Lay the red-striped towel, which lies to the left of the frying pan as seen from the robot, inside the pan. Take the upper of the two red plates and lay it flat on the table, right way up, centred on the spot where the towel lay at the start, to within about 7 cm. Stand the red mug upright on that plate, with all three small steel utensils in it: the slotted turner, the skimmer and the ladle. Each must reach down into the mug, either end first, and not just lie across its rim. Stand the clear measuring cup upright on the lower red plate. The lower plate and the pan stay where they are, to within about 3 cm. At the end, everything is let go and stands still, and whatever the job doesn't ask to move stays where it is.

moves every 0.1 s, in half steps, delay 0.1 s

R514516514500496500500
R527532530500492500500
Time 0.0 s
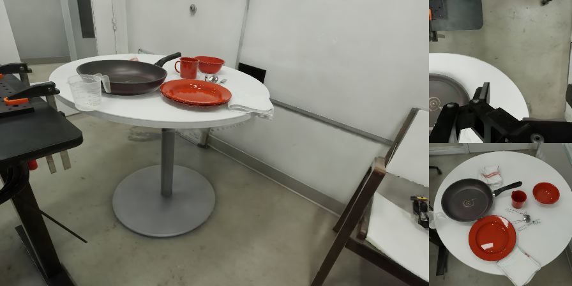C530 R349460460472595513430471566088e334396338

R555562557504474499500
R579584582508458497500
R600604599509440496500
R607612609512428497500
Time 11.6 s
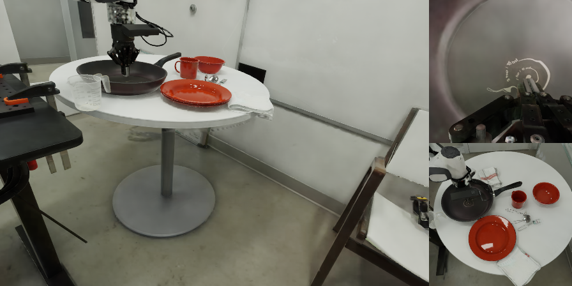C530 R425569471500600501447501415000e389412416

hold
hold
hold
hold
R501480502500500500540
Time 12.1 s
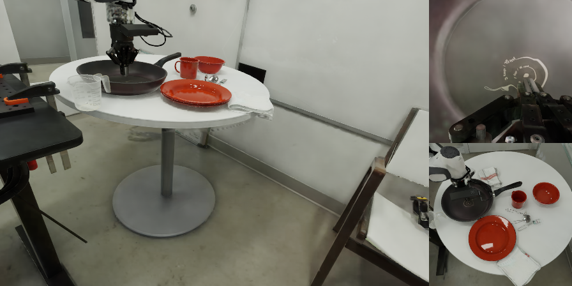C530 R425569471500600501447500415000e389411415

R501460502500500500540
R500440500497500499540
R498426497497500499540
R491412497497512502540
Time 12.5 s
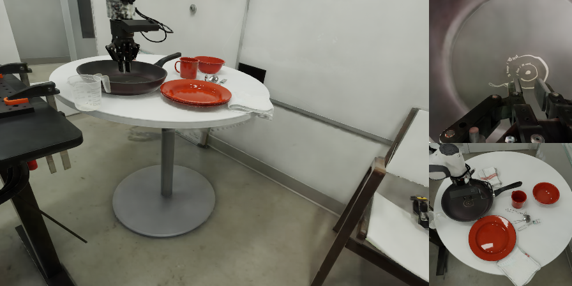C530 R426563472500600501447501415031e387408412

R486400500498524504540
R474386508499548506540
R467374515500568507539
R461376521498584508530
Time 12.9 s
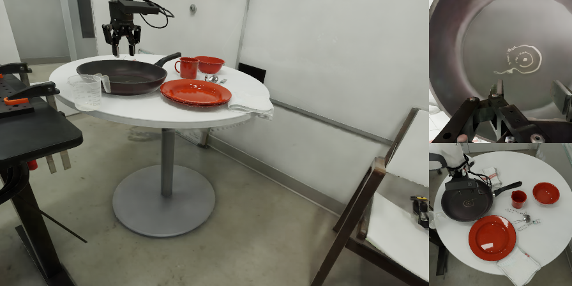C530 R424549474498600502433501425067e380401405

R458380524497590507521
R460396527497594507512
R465410526496596505500
R472426526496598505500
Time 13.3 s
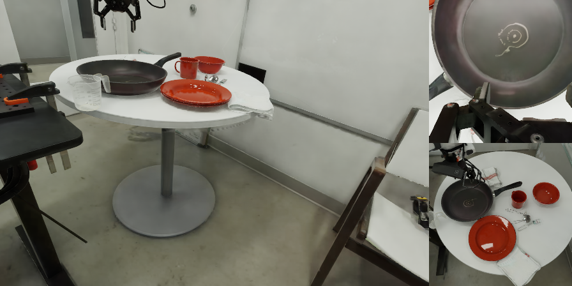C530 R419533478496600504410498456088e373395398

R477438527495598503500
R482448531495598503500
R486456536495598503500
R490462538496598501500
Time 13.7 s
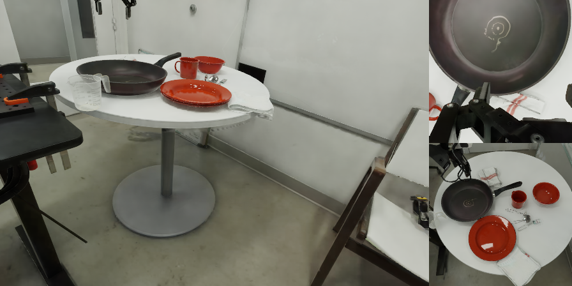C530 R415523482497600506400496509088e368392394

R492468539496598501500
R494474541496596501500
R496478541494596499500
R498482547493596497500
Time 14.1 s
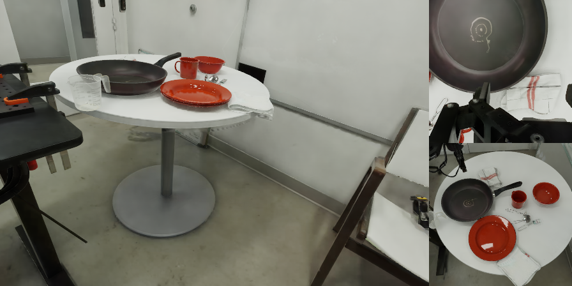C530 R412519488498600508416494554088e367392393

R498486554493596497500
R499498578493596497500
R501512601492596498500
R507544628491598501500
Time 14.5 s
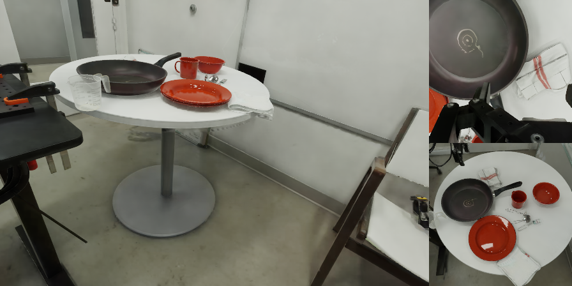C530 R410515495500600509445493583088e366393396

R513574648489598502500
R523604649487594502500
R529622642485592503500
R531626624485584503500
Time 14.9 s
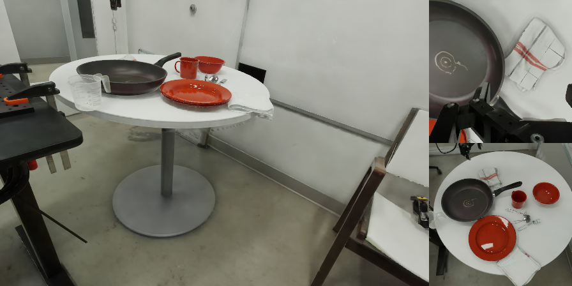C530 R409524514500600507495493600088e370402412

R529620611487578502500
R524608593488566501500
R519596579490556499500
R513578559492540498500
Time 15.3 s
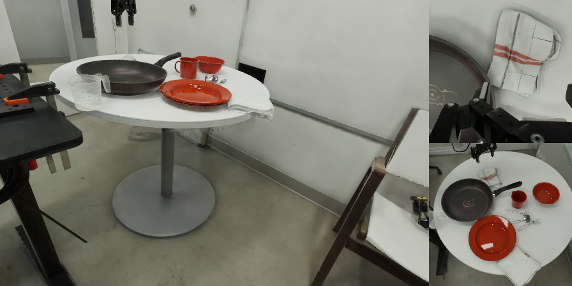C530 R411539526499600503528497596088e373414427

R509564542492528498500
R509542528493518497500
R507528517493512497500
R506516513493508497500
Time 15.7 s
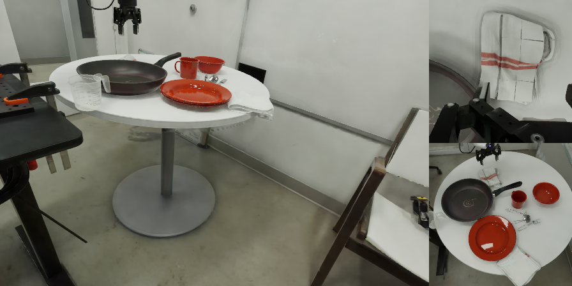C530 R412545530498600503537498593088e374421432

R502512511493506497500
R501514509493504497500
R502516506492504496500
R502516506495504496500
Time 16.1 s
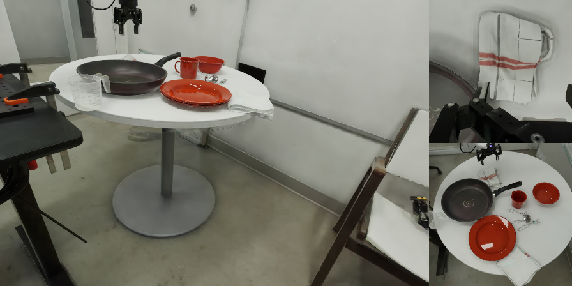C530 R412545531499600502539499592088e374422433

R502512506
R502508503
hold
R503496498
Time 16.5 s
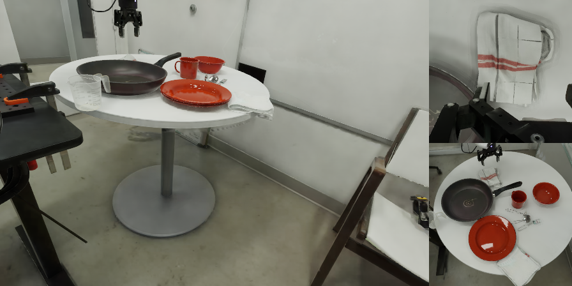C530 R412547532500600500540500592088e373424435

R502494496
R501496497
R498496497
R498496497
R498496497
R498496497
R498496497
R498496497
R506520494
R514542493
R525572490
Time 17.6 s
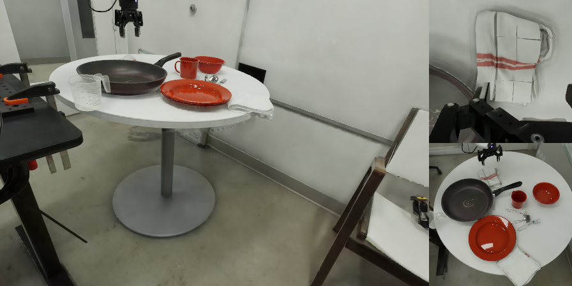C530 R413547532500600500540500592088e374425435

R533596492
R533610499
R529612507
R520604515504496499500
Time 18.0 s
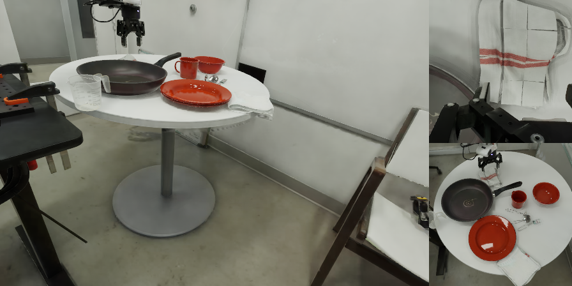C530 R416560527500600497542503591088e376430438

R513594520507496500500
R508580523507494500500
R507568522508496502500
R506558523508496502500
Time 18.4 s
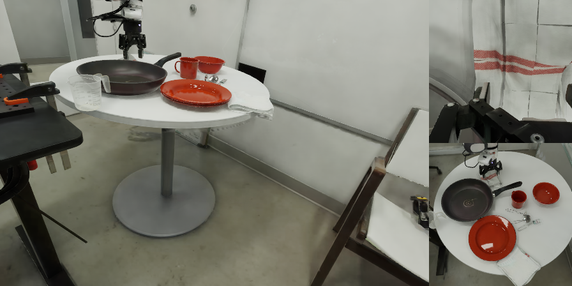C530 R417570527501600496541503591088e377436440

R506552520508496502500
R505538521508496502500
R505528521508496502500
R505520521508496502500
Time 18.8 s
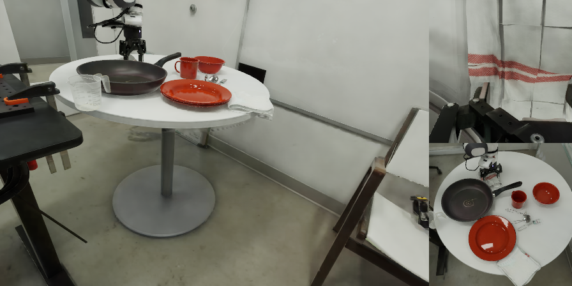C530 R417575527501600497541503591088e377440442

R503518519507496503500
R505516518507496503500
R503516515507498503500
R502514511
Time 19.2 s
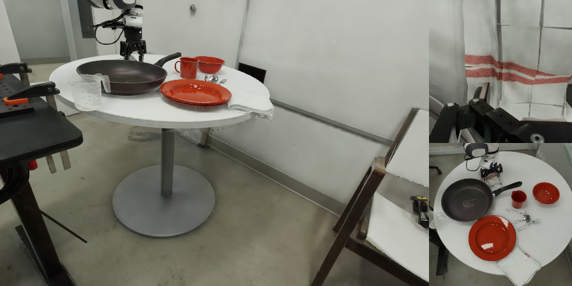C530 R417576529501600499540501592088e378441442

R502510506
R498506501
R499506498
R498506497
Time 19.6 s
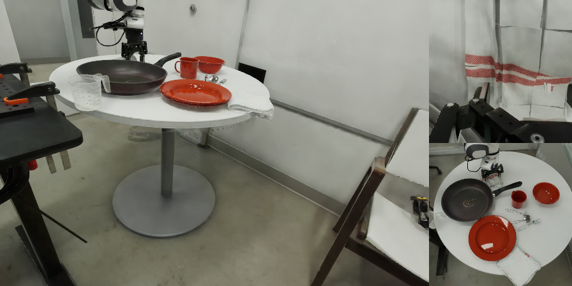C530 R418577530500600500540500592088e378442442

R498504497
R498504497
R498504497
R498504497
R498504497
R498504497
R498504497
R498504497500500500460
R498504497500500500460
R497504495498500501460
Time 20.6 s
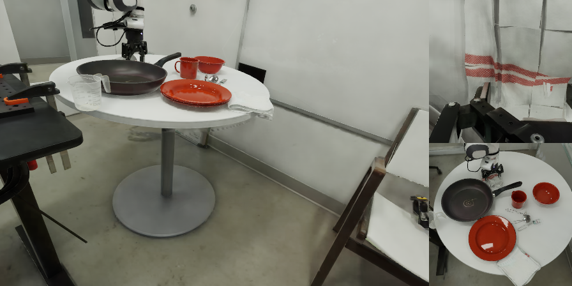C530 R418576531501600502540498592076e378442442

R493510486496500501460
R491516480494500502460
R490520475492500503460
R490520475492500503460
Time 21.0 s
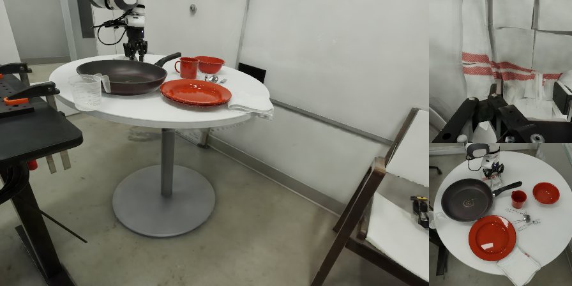C530 R419575533501600503540497592059e378442442

R490520475492500503460
R490520475492500503490
R490520475492500503490
R490520475492500503490
R490520475492500503490
R490520475492500503490
R490520475492500503490
R490520475492500503490
R490520475492500503490
R490520475492500503490
R490520475492500503490
R490520475492500503490
R490520475492500503490
R490520475492500503490
R490520475492500503490
R490520475492500503490
R490520475492500503490
R490520475492500503490
R490516478492500503490
R491512480492500503490
R492508481492500503490
R493502483492500503490
R494496484492500503490
R494492487492500503490
R494484487494500502490
R495476489494500502490
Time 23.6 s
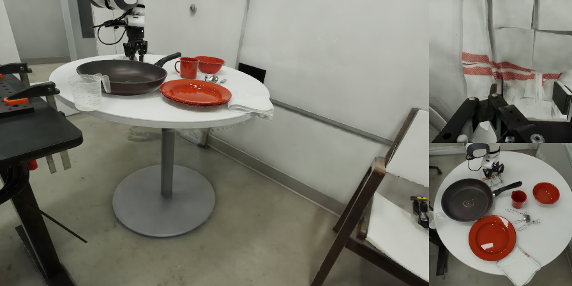C530 R419575533501600503540497592059e378442442

R497468488494500502490
R497458488494500502490
R495450486494500502460
R494444484494500502460
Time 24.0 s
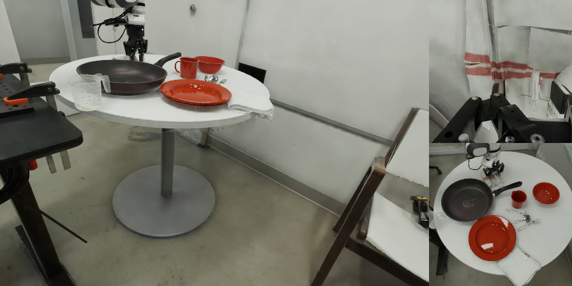C530 R419573533501600503540497592053e378441442

R495454482494500502460
R494462480494500502460
R494468477493500500461
R494470477491500501464
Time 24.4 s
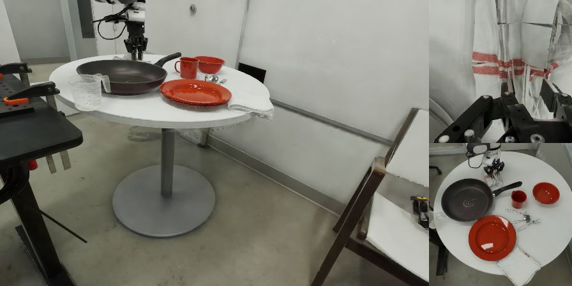C530 R419570534501600503540497592027e378439441

R494472477491500501473
R495476479493500500483
R499480484497500499489
R502484492499500498489
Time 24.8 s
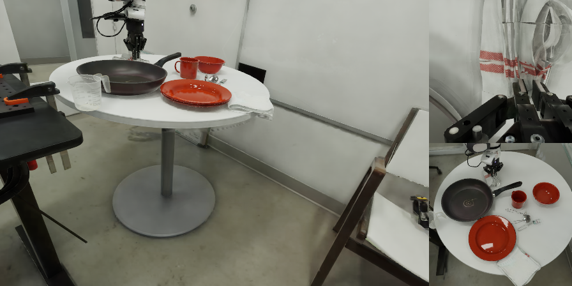C530 R418568531499600500540500592011e378438441

R503486498501500497490
R504492502
R502496503
R502500503
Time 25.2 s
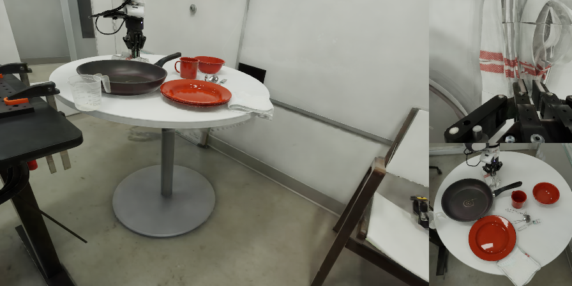C530 R418566531500600500540500592011e377436440

R502502503
R502504503
R502504503
R502504503
R502502503
R502502503
R502502503
R502502503
R502476503
R502448503
R503406501
R500372493
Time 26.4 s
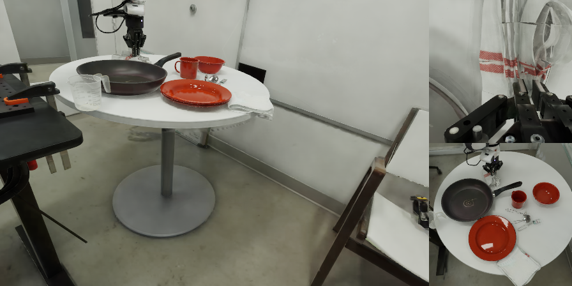C530 R419563532501600501540499592011e377434439

R499362462
R500366435
R504396396495500503490
R508426365493500504490
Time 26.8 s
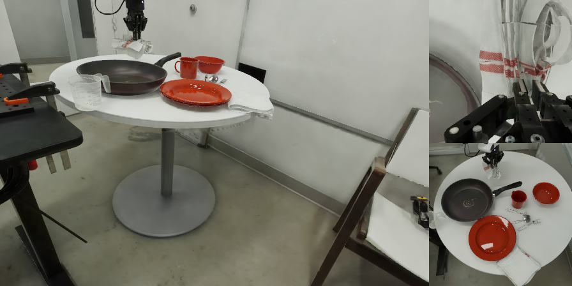C530 R421543529502600503541497591011e375422432

R511458338493498504490
R513476327495496503490
R515486326
R515488326
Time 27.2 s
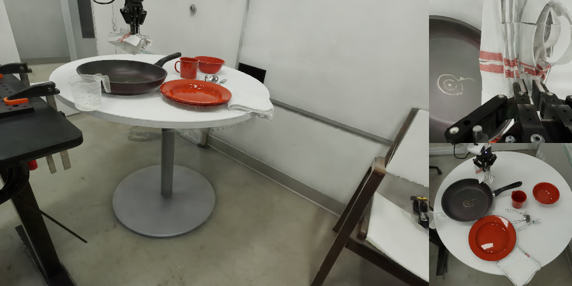C530 R424539510501600499542501591011e374411423

R514494331
R513496337503496501490
R510516358504496499490
R509532381504496499490
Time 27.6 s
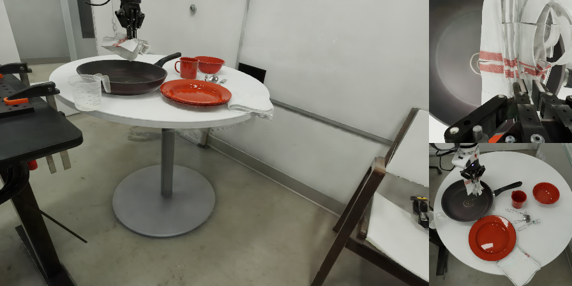C530 R428541484500600498542502591011e375403412

R505556415504494499490
R504574442503494501490
R503588472
R503600493
